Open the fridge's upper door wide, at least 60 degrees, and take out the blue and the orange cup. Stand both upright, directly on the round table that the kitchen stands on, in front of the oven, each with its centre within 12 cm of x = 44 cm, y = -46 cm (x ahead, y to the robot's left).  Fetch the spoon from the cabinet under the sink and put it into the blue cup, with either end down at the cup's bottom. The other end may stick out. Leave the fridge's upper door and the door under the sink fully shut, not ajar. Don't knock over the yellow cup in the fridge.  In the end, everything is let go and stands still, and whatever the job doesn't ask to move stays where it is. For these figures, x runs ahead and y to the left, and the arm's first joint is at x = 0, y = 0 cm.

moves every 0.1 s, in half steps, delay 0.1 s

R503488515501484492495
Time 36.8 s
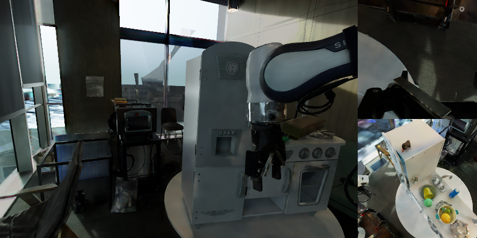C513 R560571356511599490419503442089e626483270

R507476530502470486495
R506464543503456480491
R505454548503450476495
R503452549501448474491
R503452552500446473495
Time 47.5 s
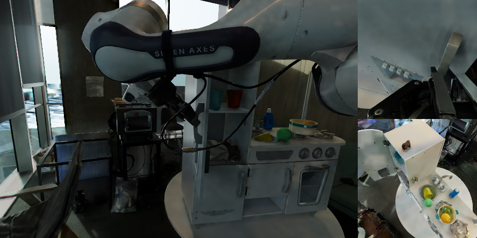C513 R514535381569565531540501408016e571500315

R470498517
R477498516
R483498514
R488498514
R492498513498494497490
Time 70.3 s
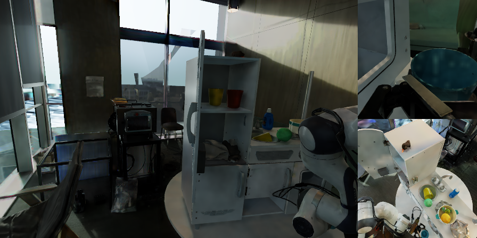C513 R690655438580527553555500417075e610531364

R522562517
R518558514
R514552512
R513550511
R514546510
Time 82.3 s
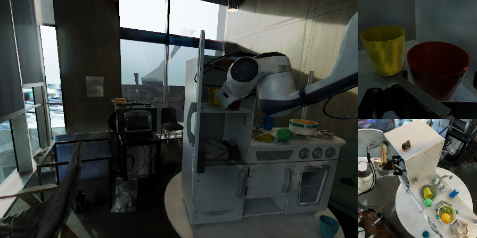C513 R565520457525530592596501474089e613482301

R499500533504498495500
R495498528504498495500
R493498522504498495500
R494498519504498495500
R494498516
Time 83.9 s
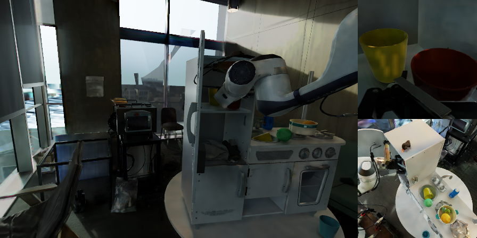C513 R565520462524528593597499475089e611482305

hold
hold
R503502498
R503502498
R502502496500500500460
R502502496500500500460
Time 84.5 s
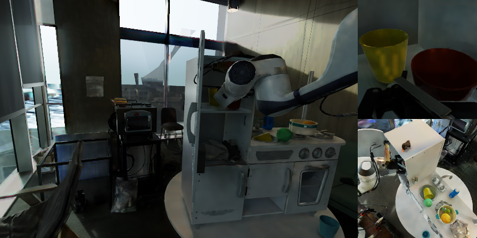C513 R565520462524528593597500475088e611482305

R500502497500500500460
R502502496500500500460
R502502496498500501460
R502502496498500501460
R502502496498500501460
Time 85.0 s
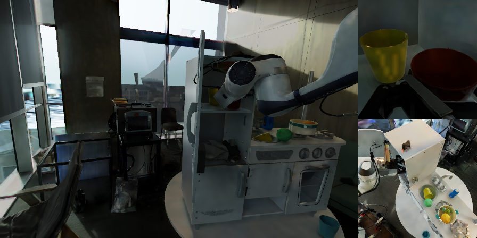C513 R565520462524527593597500475074e611482305

R502502496
R502502496
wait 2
R497490472
R493476446
R494476447
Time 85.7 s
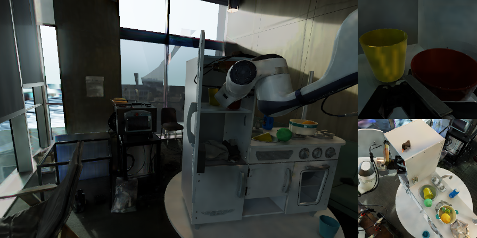C513 R565520460524528593597500475074e612482303

R499476427
R507482414
R510488400499506496490
R511490416499506496490
R512490413499504496490
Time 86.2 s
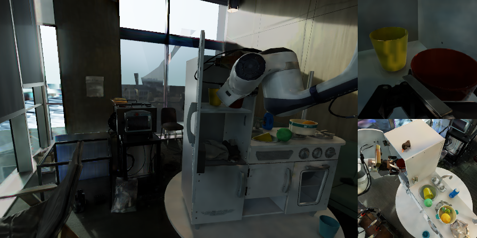C513 R563517448522528594597502477074e618481295

R514490409499506496490
R515490401499506496490
R512490417499506496490
R522500418499506496490
R535514418499510496490
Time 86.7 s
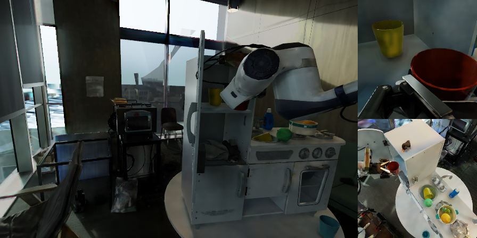C513 R563517433522528593597502476074e625481284

R544524414499512496490
R536516433501510494490
R543528454502512496490
R552540473502516499490
R561556486502518499490
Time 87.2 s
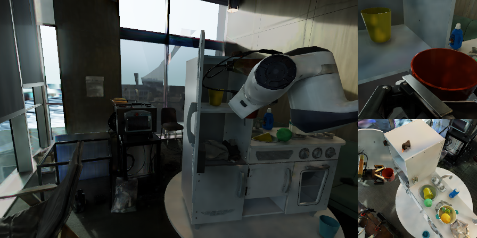C513 R569524421526529592596500473074e631483276

R550542494503516498490
R553540502505516497490
R557540508508516497490
R563546512508516497490
R552536514507514495490
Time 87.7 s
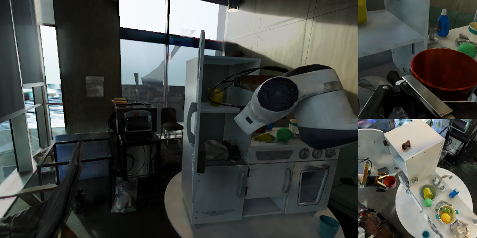C513 R578536419533531589594501465074e631483275

R552540517507514495490
R551542520507516495490
R558552523508516494490
R545540522507514495490
R546542523507514495490
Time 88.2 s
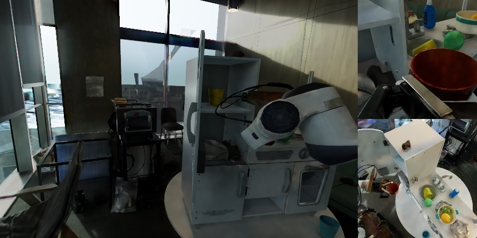C513 R588548419539531587591501458074e629482276

R549544524507516495490
R557550525508516494490
R547538525507514493490
R547542525505514494490
R549544527505514494490
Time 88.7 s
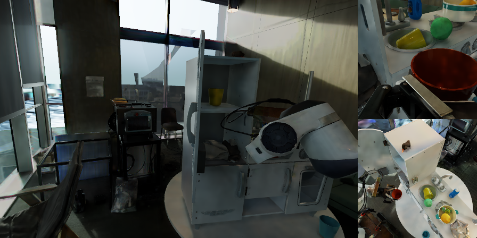C513 R597560420546531583587501451074e626481281

R556552527507516495490
R546540526508512494490
R547544528508512494490
R550546528507512493490
R555554529507514493490
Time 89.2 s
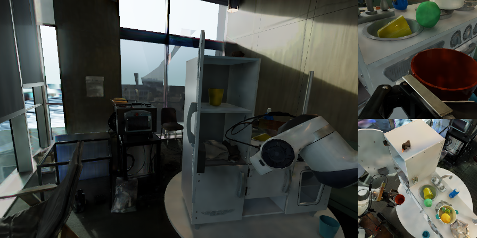C513 R606572420552531579583501445074e622481288

R545542529505512494490
R546546531505512494490
R548548532508512494490
R554554535508512494490
R543542536508510494490
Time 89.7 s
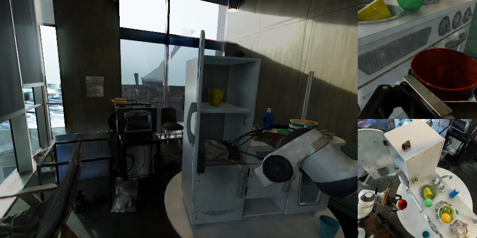C513 R615584420558532575579500439074e617481296

R544546537507510493490
R545548542507512493490
R551556544507512493490
R541544544507510493490
R543550546507508493490
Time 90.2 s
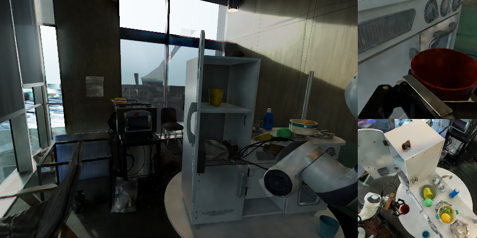C513 R624596421564531570574500433074e612483307

R545554546508508494490
R551562547507510495490
R541548544505508494490
R543552546505508494490
R544558547507506493490
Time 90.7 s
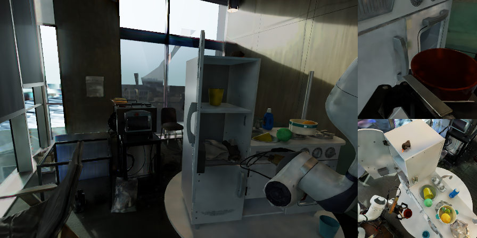C513 R633607422568532566570500428074e608487319

R549566548508508494490
R543556546507506493490
R541560547505506494490
R542564549505504494490
R548572550507504495490
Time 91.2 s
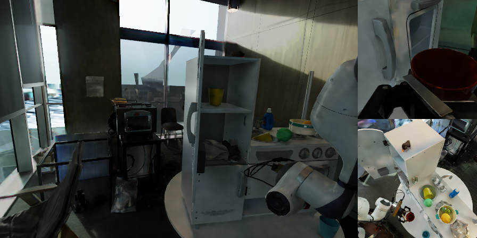C513 R641619424572531562565499424074e604493330

R541560547507504495490
R541566547505502494490
R540570550505502494490
R546580551507502495490
R537566548505502497490
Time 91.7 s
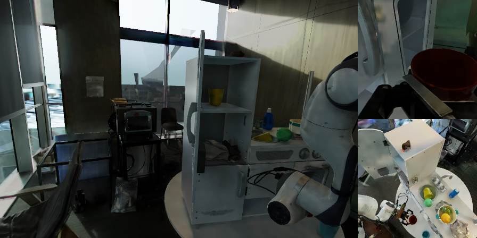C513 R649630426575530559562499422074e602502341

R539572548505502497490
R539576548
R543586550505500497490
R537574545
R537580545503500498490
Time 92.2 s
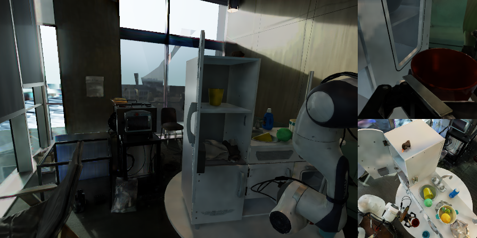C513 R656642429577529557559499420074e601512351

R538584546503500498490
R541592547504502499490
R531574544
R523578540
R516576536
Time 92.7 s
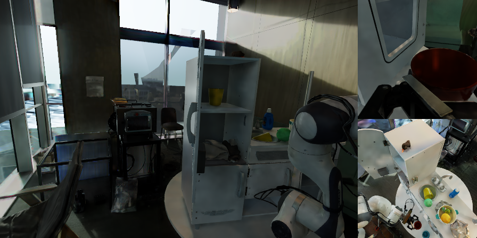C513 R664654431579528554557499418074e602524359

R509574533
R504560529
R500556527
R497550527
R496548525
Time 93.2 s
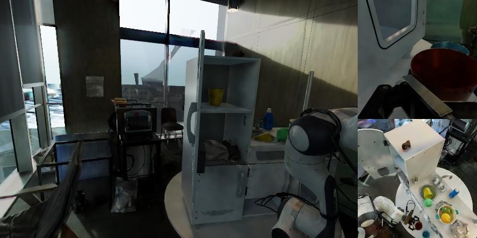C513 R666662433579528554557499418074e601532363

R497546524
R496544522
R497538520
R497536520
R497536520
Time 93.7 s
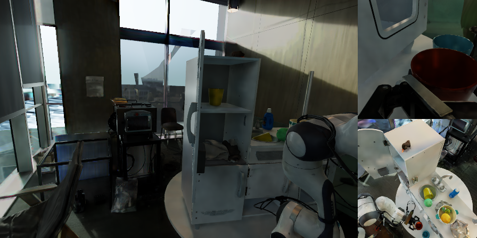C513 R666667433579528555557499418074e601536364

R497536520
R497532520
R496528518
R496524518
R496520518
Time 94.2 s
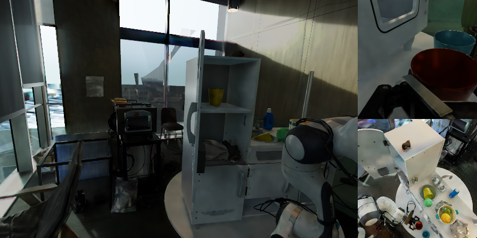C513 R666669434579528555557499418074e601538365

R499516516
R500510510
R501504504
hold
hold
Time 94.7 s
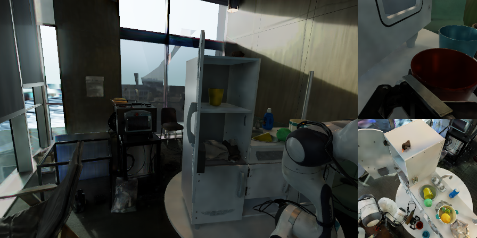C513 R666672436578528556558500418074e603541366

R499498498
R499498498
hold
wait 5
R499498498499500498516
R499498498499500498516
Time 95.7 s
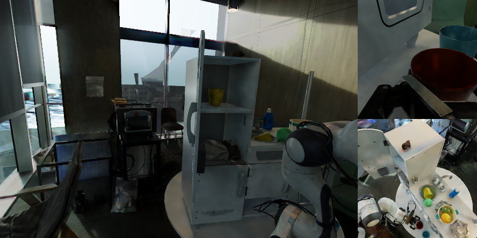C513 R665672436578528556558500419074e603541366

R499498498499500498516
R499498498499500498509
hold
hold
hold
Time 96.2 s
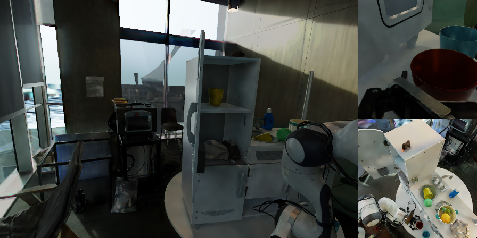C513 R665672436578527556558500419090e602541366

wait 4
R478490483
R456480465
R454480464
R441466456
R436452452501504504500
R431442448502504506500
R446446455502504506500
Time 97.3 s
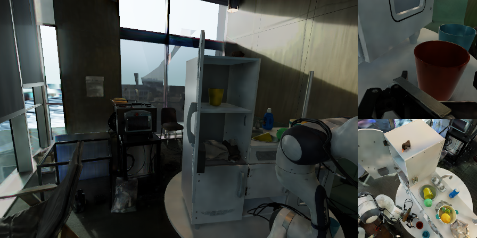C513 R656670430578527557559498420090e597538364

R443444455506506508493
R439444453508506511493
R431444448509506513495
R443450457509506513500
R440448457509506513493
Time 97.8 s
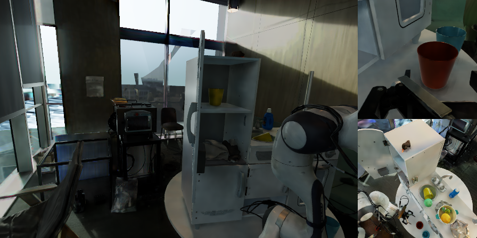C513 R644663423577528557559502419082e593529359

R437446457512506513493
R429444452513506515495
R439450460512506513500
R438448458512506513493
R435446458513506515493
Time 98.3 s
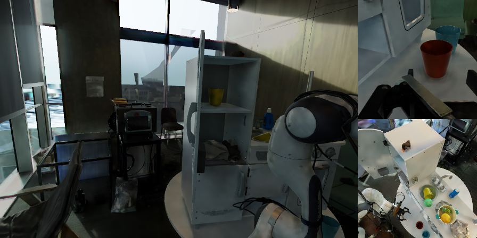C513 R632656416577530557557509419075e589521353

R430444454513506515493
R442450463510504515500
R438448461510504515493
R437446459513506515493
R431442456514506517493
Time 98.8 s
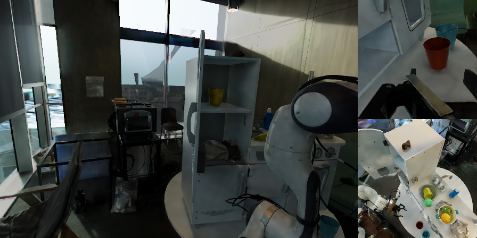C513 R620650410575532558556516419065e586514347

R442450463512506513500
R439448463512504513494
R436448462513506515494
R430446457514506517494
R441452466512504513500
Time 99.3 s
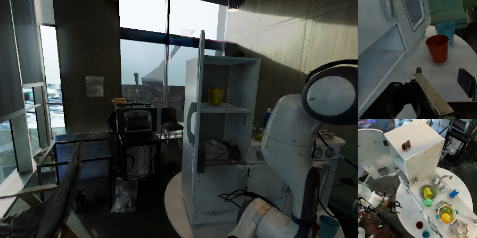C513 R608643403574533558553524419055e584508340

R437448464512504513493
R436448462513506515493
R429444460513506518495
R441452466512504516500
R438450465513504515493
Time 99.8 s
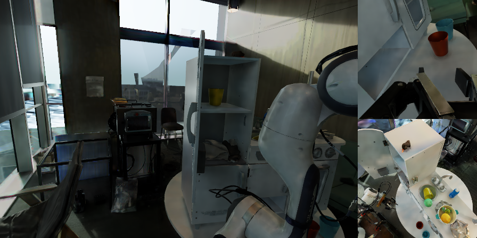C513 R595636396573535559550532420048e583503333

R437448464513506515493
R429446460513506515494
R440452467510504515500
R435452468512504516493
R432450467513506515493
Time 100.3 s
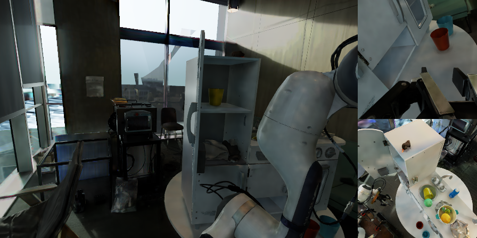C513 R583630389571536560548539421041e582498326

R427448464514506517493
R435454470513506515500
R430454471512506516493
R429452470512506516493
R420450467513506518495
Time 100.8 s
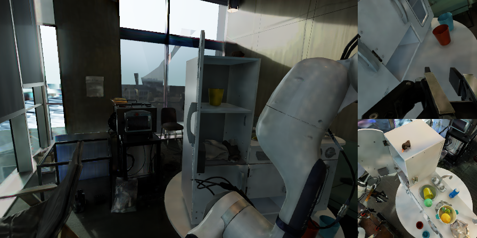C513 R572623383570537562544546423029e581496320

R431456473512506516500
R429456470512506516493
R426454469512506516493
R420450467513508518495
R431456473510506515500
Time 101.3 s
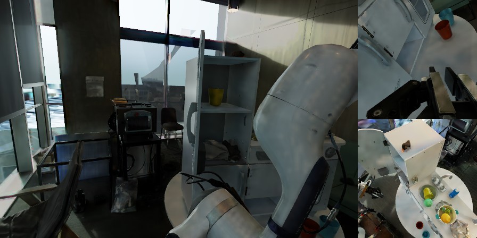C513 R560616376568538563540553425020e580494315

R429456470510506515493
R428456468512506516493
R420452464511508519493
R430458471509508516500
R427456471509508516494
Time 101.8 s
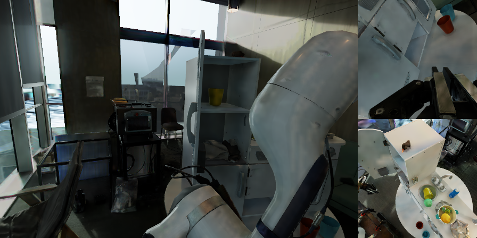C513 R548610370566538565536559428013e579494311

R425456470510508517494
R415454467510508517500
R429464472509508516500
R422466477509508516496
R418468482509508516495
